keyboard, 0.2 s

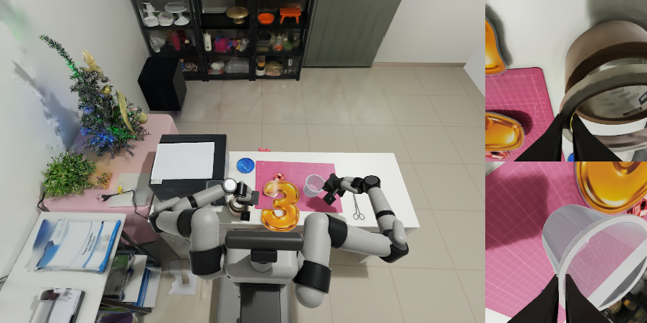R 379 1114 590, -40 87 29, -70 -49 52, 5. L 5 1146 538, 4 98 21, -99 1 14, 8. Camera 1232, -2 83 56, 100 2 0

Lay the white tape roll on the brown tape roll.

R> f6 s7 k2 q3 l3 x3 L> a2 f10 w1 x8
